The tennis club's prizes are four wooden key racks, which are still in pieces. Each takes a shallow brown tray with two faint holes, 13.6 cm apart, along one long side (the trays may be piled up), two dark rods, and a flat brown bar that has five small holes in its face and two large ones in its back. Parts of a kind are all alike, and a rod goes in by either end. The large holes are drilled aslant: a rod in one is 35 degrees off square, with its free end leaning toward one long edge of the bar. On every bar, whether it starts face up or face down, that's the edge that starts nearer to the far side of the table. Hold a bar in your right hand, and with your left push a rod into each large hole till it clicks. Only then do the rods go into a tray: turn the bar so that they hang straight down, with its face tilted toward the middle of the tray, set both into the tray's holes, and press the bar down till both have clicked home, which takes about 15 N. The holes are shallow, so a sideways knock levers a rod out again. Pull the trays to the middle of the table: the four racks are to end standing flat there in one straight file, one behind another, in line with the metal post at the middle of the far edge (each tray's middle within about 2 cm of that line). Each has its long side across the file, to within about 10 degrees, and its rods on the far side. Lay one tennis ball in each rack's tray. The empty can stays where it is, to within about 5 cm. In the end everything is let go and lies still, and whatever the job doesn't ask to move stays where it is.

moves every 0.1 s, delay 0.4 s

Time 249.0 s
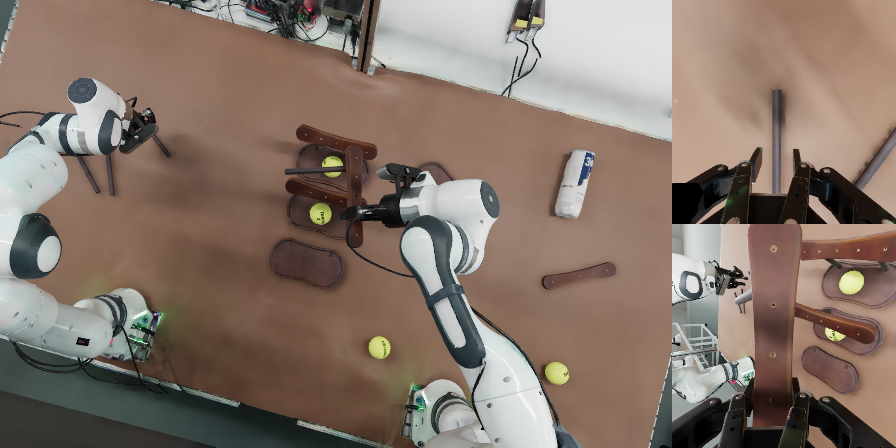C587 R508764271431573496572569503039e579695157 L348849342499600498422498437037e341708252

L504517501
L504515502
L504514502
L504513502
L504512502
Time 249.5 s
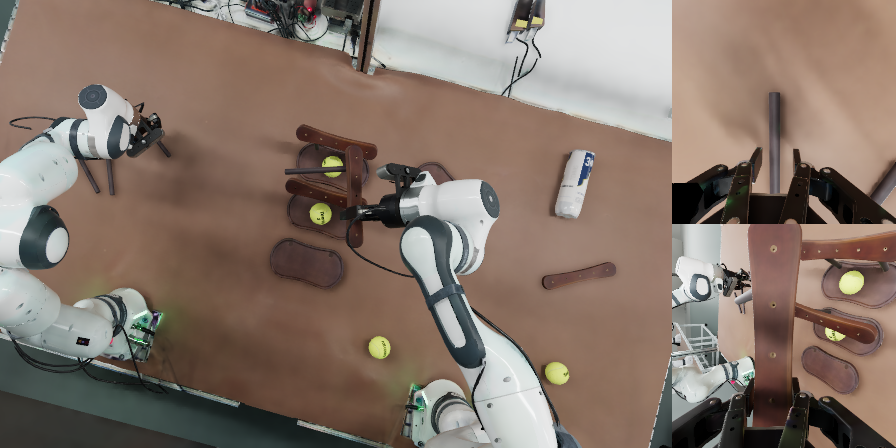C587 R508764271431573496572569503039e579695157 L349857341499600498422498438037e342711256

L504511502
L504510502
L503509502
L503509503
L503508503
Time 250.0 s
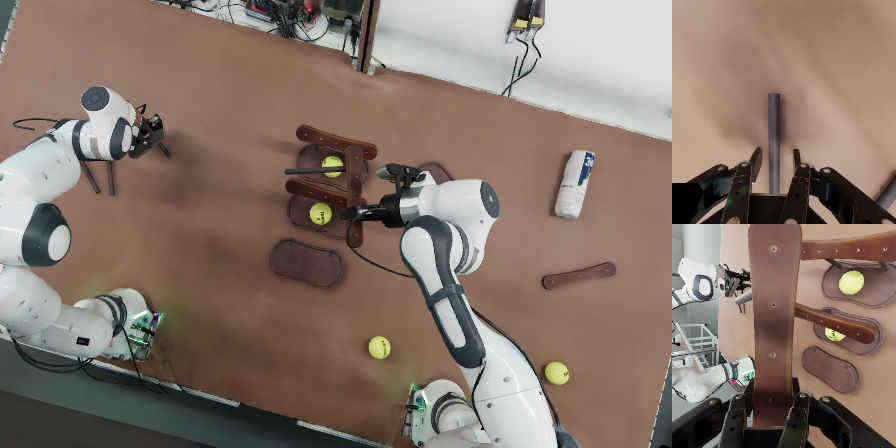C587 R508764271431573496572569503039e579695157 L349859341498600498422498438037e343712257

L503508501
L503506500
L502503500
L502500500
L501498500
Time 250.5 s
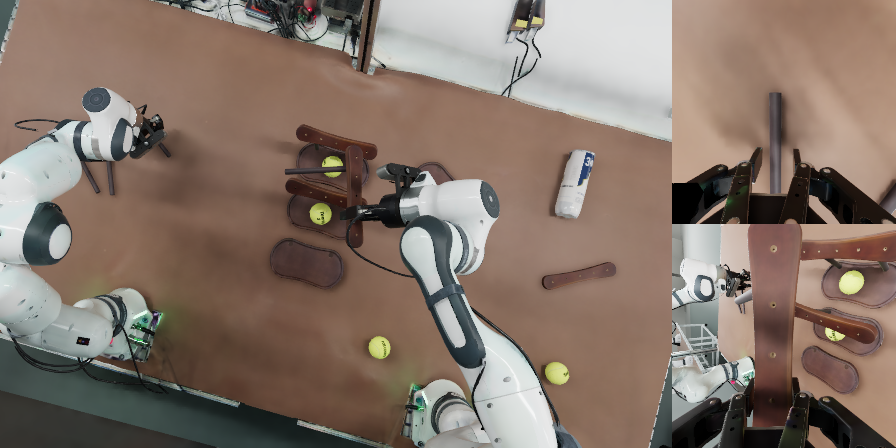C587 R508764271431573496572569502039e579695157 L349860342499600499422499437037e343713258

L501497500
L501497500
L501497500
L500497500
L500497500
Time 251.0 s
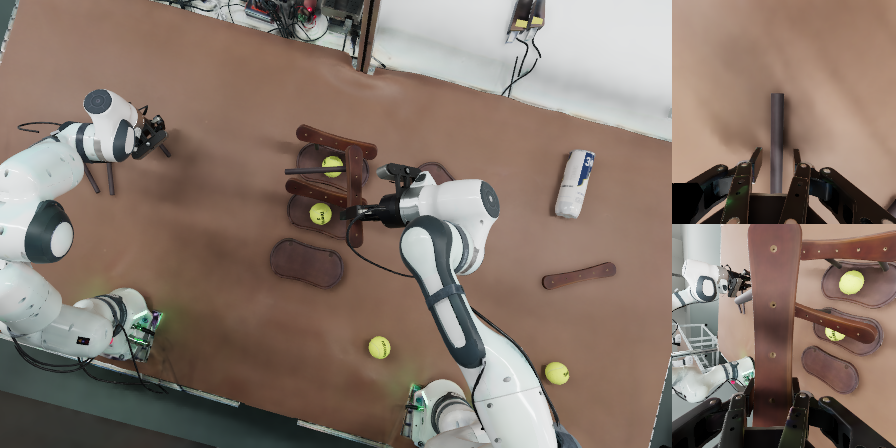C587 R508764271431573496573569502039e579695157 L350862342500600500423500436037e343714259

L500497500
L500498500
L500498499
hold
hold
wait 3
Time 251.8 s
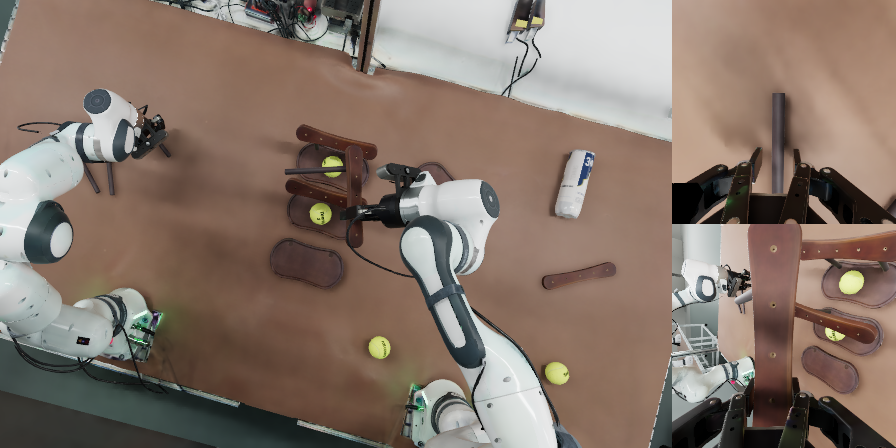C587 R508764271431573496573569502039e579695157 L350861342500600500423500437037e343714259

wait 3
L500500498500500501464
L500500498500500501464
L500500499500500500465
L500500499500500500481
L500499500500500500487
L500499500500500500487
L500499500500500500487
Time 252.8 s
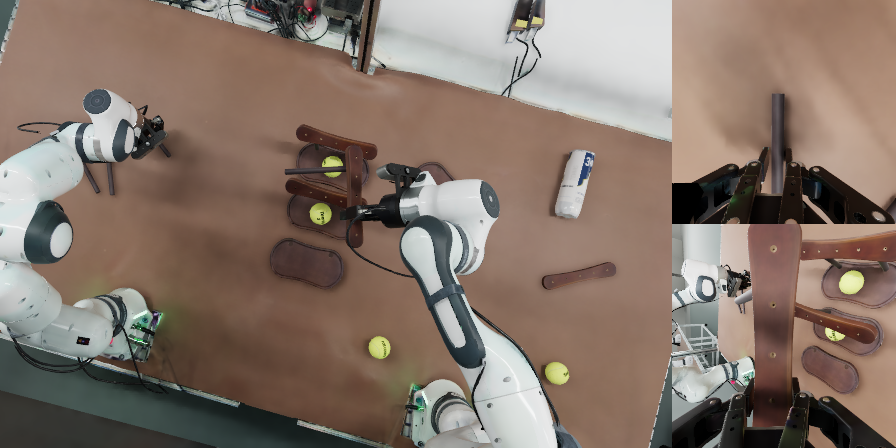C587 R508764271431573496573569502039e579695157 L350861342500600500422500437017e343713259

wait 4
L501489499
L502478499
L512456493500497500490
L521439486500495499490
L536433475500491498490
L546433466500489498490
L555443459500487497490
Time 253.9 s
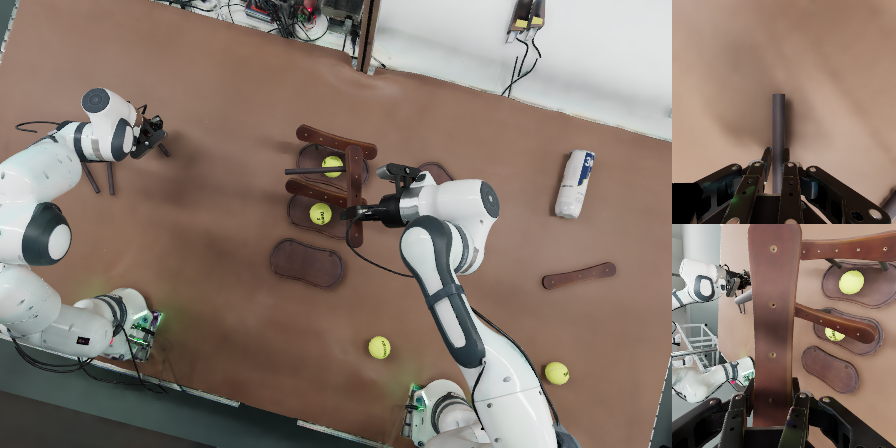C587 R508764271431573496573569502039e579695157 L351858342500600500423500437014e342711256

L560452455500486497490
L563460454500485496490
L563463455500484496490
L564463457499483495490
L564462458499483495490
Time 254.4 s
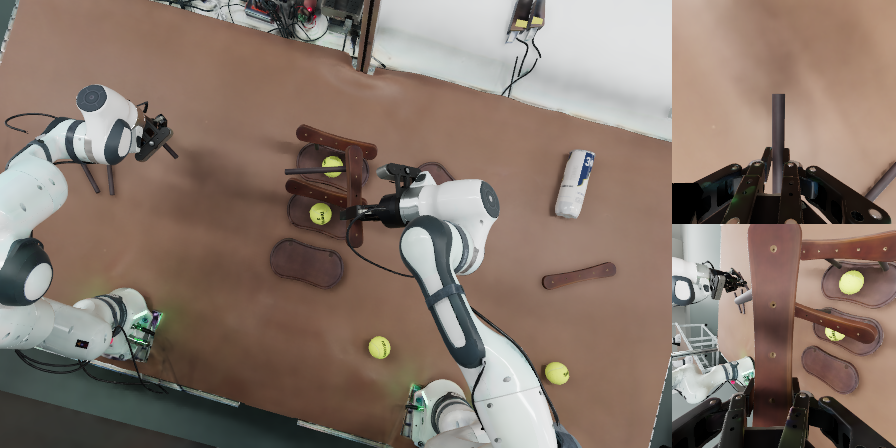C587 R508764271431573496573569502039e579695157 L366835333504600499430502429014e342700240

L564461459499483495490
L564461459499483495490
L565461460498483495490
L565461460498483494490
L565461461498483494490
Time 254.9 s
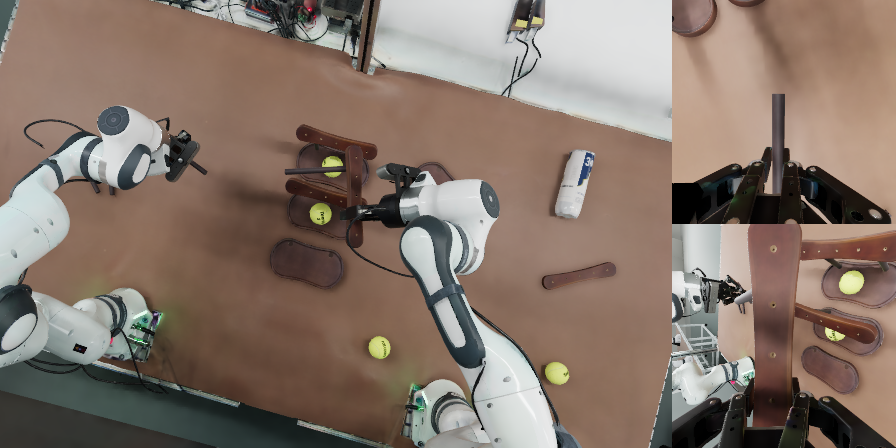C587 R508764271431573496573569502039e579695157 L392821315510599499444505418014e341694225

L566460462498483494490
L567460463497484495490
L569458464496484495490
L571458465496484494490
L572458466496483494490
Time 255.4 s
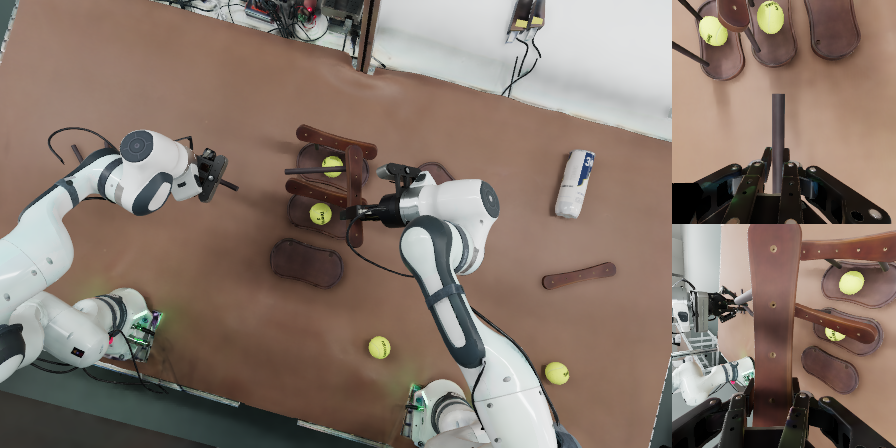C587 R508764271431573496573569502039e579695157 L417807298517599499461506408014e340692214

L572459466496483494490
L573459465495483494490
L572460468495484494490
L572462471494485495490
L571466478494487496490
